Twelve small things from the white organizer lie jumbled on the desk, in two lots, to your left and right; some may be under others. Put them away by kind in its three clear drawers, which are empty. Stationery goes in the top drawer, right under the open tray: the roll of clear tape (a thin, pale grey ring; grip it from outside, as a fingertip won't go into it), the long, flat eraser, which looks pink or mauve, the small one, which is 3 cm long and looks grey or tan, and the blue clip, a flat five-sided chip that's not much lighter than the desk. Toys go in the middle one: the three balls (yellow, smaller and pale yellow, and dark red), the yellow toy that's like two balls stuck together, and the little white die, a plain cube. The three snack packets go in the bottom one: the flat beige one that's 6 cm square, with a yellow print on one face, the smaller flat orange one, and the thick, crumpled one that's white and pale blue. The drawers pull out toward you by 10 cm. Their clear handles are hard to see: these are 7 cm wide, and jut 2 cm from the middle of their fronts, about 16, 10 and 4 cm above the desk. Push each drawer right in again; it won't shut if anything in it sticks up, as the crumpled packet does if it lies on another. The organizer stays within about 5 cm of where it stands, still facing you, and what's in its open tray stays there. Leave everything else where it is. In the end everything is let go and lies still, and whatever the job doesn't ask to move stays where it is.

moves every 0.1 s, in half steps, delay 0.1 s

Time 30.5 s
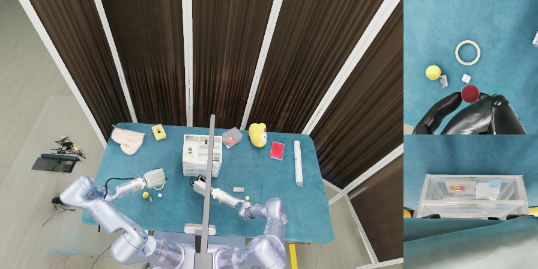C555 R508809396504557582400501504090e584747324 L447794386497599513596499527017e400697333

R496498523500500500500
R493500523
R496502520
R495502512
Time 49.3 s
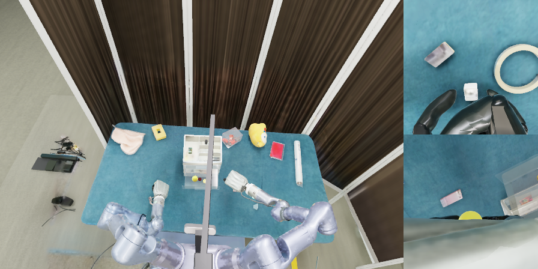C555 R548796383503596527413489548026e614717307 L446831378499600498525502597037e413747326

R416508494504520519500 L504514498
R441504508507518511500 L504508498
R409510502504522519500 L505510497
R411512524508520512500 L504508498497502500481
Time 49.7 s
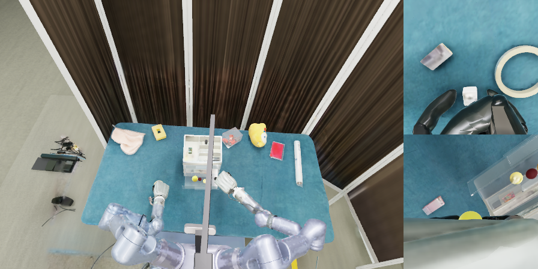C555 R535797384502593536420480557026e610739300 L446833378499600498525502597037e414748326

R406520528501512514500 L504506498497502500481
R447524544502506507500 L503502500500500500484
R467532543 L503498500500500500491
R489538538 L506498500
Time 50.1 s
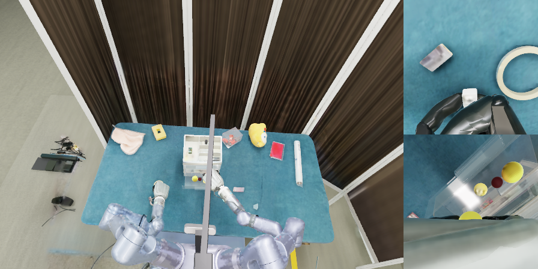C555 R521802391499593538426474562026e597752306 L446834378499600497525503597012e414748326

R492540525e474506525
R496532517e481500523 L502482501
R497524513 L502464501
R496514505500498500519 L499440504503504500500
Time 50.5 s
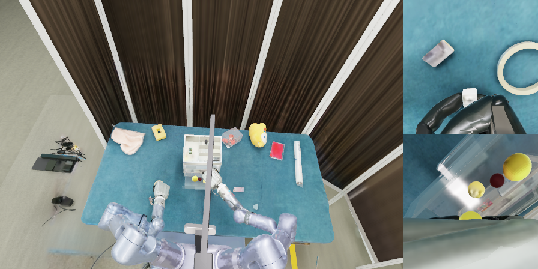C555 R520809396499592538426473562026e593754310 L447832378499600496526504597012e413747327

R499506502500500500519 L499426504503510500500
R497498500500500500509 L495428509503524503500
R498498499 L494436513505538504500
R496482492 L494444513507548504500
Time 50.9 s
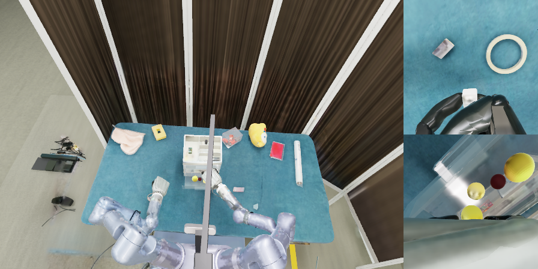C555 R520810396499592538426474562033e592754310 L447818379498600498538502593012e406736329

R500468487 L493448515507554504500
R508456472e531478492 L490450512506556508500
R514452459e539472488 L487450512508558509500
R528464440496504502500 L490450515509558508500
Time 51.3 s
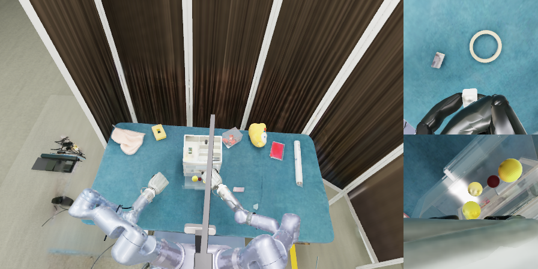C555 R520801391499592539425473561033e597751307 L447806382499600505573497568012e397714330

R541478427495508503500 L486452517509558511500
R563492438489520504507 L493454515509554511500
R577496452485532506507 L498456514511550509500
R584508472479544509506 L509468511506534505500
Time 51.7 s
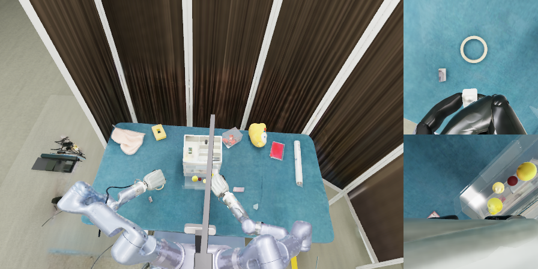C555 R532797378502594534434476571036e604749299 L446797385498599510593498537012e397700330

R584518484475550511505 L516480509506522505500
R567540504475552511505 L514490502503510500500
R550558519477552512500 L506496500
R535576527477552512500
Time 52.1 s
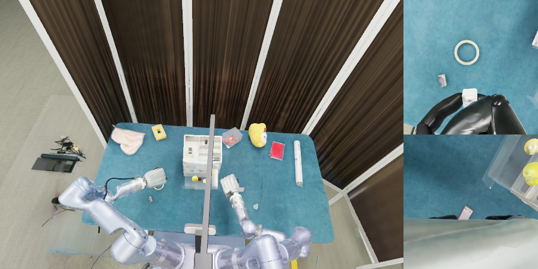C555 R545803378505598518462485591037e601752297 L448794386498599513596499528012e399697332

R527582533477552512500e426536553
R520582532478546510500e433520561
R520574532482540506500
R513558524488526505500
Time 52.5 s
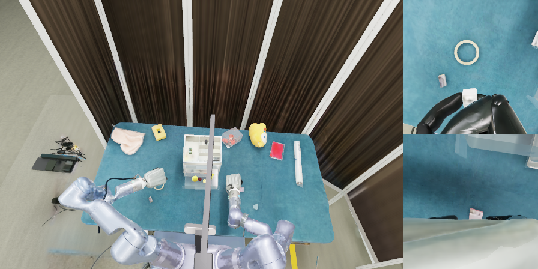C555 R552819385502600501497499600038e588759305 L448794386498599513596499528012e399697332

R507544516493514505500e479492534
R501522508497506503500e495486527
R503504503
hold
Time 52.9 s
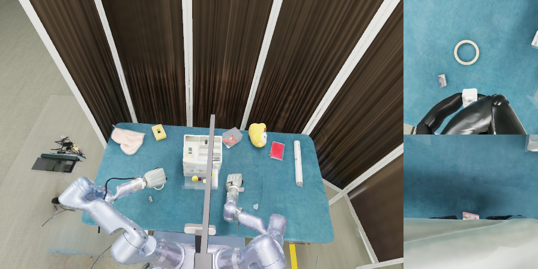C555 R554827387500600497506503600038e583759311 L448794386498599513596499528012e399697332

hold
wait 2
R517502499502498501500 L531506503500504500500
R535500498502496501500 L564510507500508500500
R547510498 L603508511498514499500
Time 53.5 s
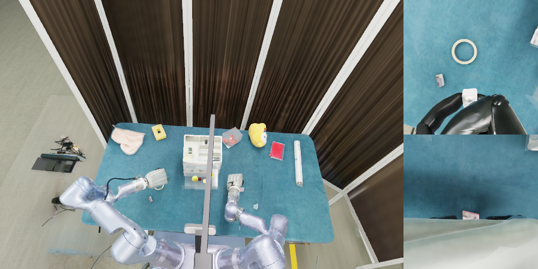C555 R556827387499600497505503600038e585758310 L452795386498599513597499526012e400698334

R538518498501496498500e530480502 L620510513498516499500
R521528497e514486509 L633508507500518497500
R511530499 L634508503498516499500
R497524500 L631506500498516499500
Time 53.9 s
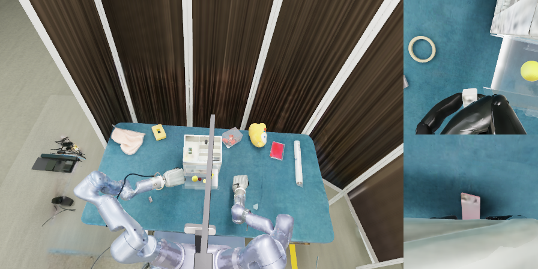C555 R563831387500600498504502600038e590756310 L476797388500599513599498515012e408703341

R494518500 L628504498498516499500
R497512500502500501491 L609508501500510500500
R496512499500500500491e496494515 L597512503498506499500
R497512497499500502474e497490519 L564528507
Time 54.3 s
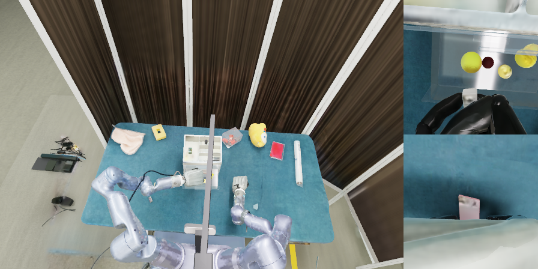C555 R563834387500600499504501600036e588757310 L499799388501599513600498506012e418709348

R497510495497498500476 L541538511
R501506498498498499491 L517544511
R501504496498500499491 L508544509
R501486496497500500491 L502534510
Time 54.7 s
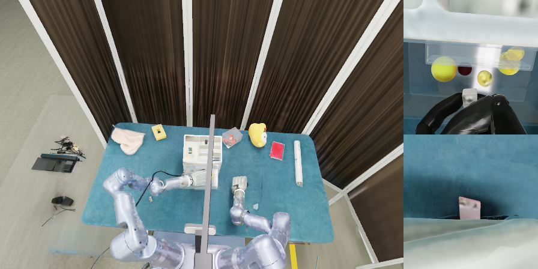C555 R562834387500600499503501600022e589755312 L506807390502599511600498506012e425717351

R501468496e517476517 L503524505
R503440503503496500490e531460519 L503510505503500500516
R504424501503490497490 L503504503502500501516
R507422498503476497490 L502498501500500500507
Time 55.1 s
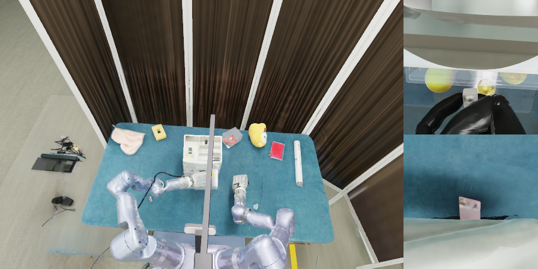C555 R562824386501600498499502600022e595747313 L507811391501599512600498505017e427720351

R513424498504462498490 L499496502
R518432491504452495490 L501478498
R516434490505446494490 L501464496
R513436490505444494490 L499450486506500500520
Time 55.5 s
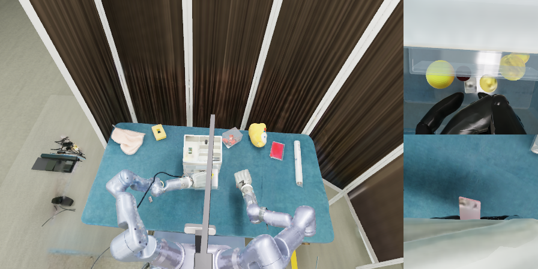C555 R563810386502600502472499596022e608734310 L507809390501599512600498505018e426719350

R516436490504444493490 L497444476513500500520
R515432492504444493490 L495462456524500499540
R508434494506444492490 L495480441537502500537
R516464493504466493490 L496498455518498497520
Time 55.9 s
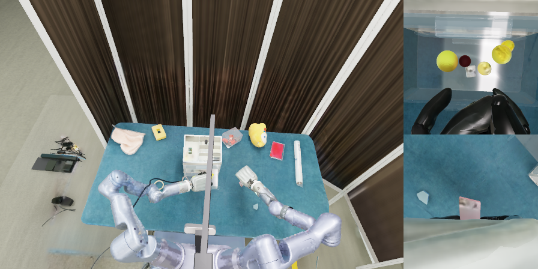C555 R564796384502600506436497577022e618720298 L507799384501595531600499501056e420718348

R519472493502470494490 L496508458523500498529
R510474495503476497490 L497504479523500501527
R508456491502468501490 L500516450523502498513
R505448491503456497490 L496522468544504501500
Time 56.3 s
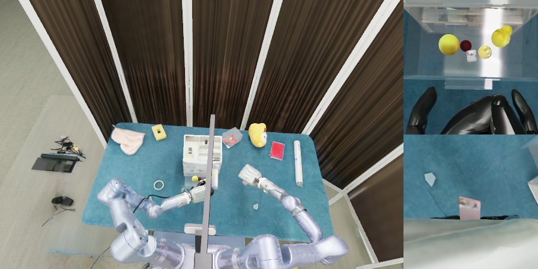C555 R567789383506599510420499560022e618730286 L506800376501588548600499500089e418728343

R497438495502456501490 L497550463544506501500
R484458494502468501490 L499540492534504500500
R481472497502480501490 L502530501521502500500
R488488498500490500490 L499512507511500499500
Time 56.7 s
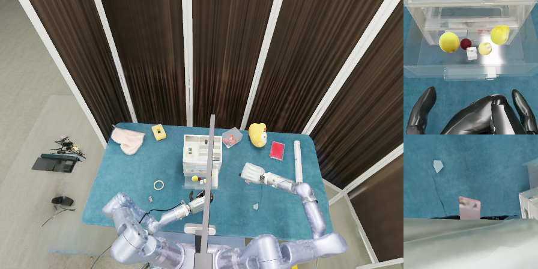C555 R566780382504599512407499537022e617730291 L505807372503572570600500496090e420743336

R497494503 L500506500
hold
hold
hold
